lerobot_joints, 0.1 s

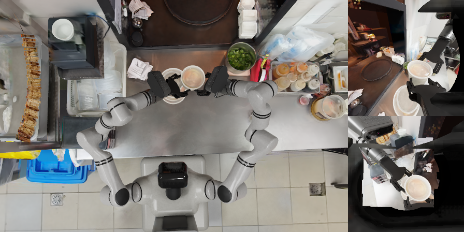R joints 93 56 -90 -33 -91 -113 144, 438 -132 419, 27 51 -82, 88 -47 0, 62. L joints -88 -71 91 70 91 85 -176, 439 -55 419, 37 -70 -61, -89 -46 -1, 62. Camera 201 -3 1537, 10 -1 -100, -4 -100 1
{"right_j1.pos": 93.2, "right_j2.pos": 56.0, "right_j3.pos": -90.1, "right_j4.pos": -33.2, "right_j5.pos": -90.9, "right_j6.pos": -112.6, "right_j7.pos": 144.3, "right_grip.pos": 100, "left_j1.pos": -87.7, "left_j2.pos": -71.2, "left_j3.pos": 90.5, "left_j4.pos": 69.7, "left_j5.pos": 90.9, "left_j6.pos": 84.5, "left_j7.pos": -176.0, "left_grip.pos": 100}

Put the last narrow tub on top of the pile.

{"right_j1.pos": 97.4, "right_j2.pos": 59.6, "right_j3.pos": -91.4, "right_j4.pos": -33.4, "right_j5.pos": -92.3, "right_j6.pos": -109.5, "right_j7.pos": 148.5, "right_grip.pos": 100, "left_j1.pos": -83.5, "left_j2.pos": -68.8, "left_j3.pos": 87.9, "left_j4.pos": 66.9, "left_j5.pos": 87.7, "left_j6.pos": 87.0, "left_j7.pos": -169.1, "left_grip.pos": 100}
